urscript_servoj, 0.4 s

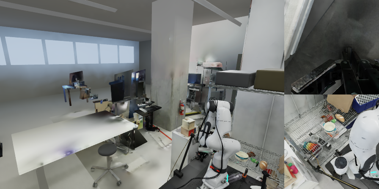R joints 38 19 6 -162 -35 176 36, 177 249 14, -8 -7 -99, -68 74 0, 9. Camera -1171 -425 1085, 59 77 -24, 79 -61 0
servoj([0.6597, 0.3372, 0.1120, -2.8345, -0.6038, 3.0643, 0.6278])
rq_move(228)

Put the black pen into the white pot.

servoj([0.5202, 0.2678, 0.2560, -2.8550, -0.5540, 3.0049, 0.5796])
rq_move(255)
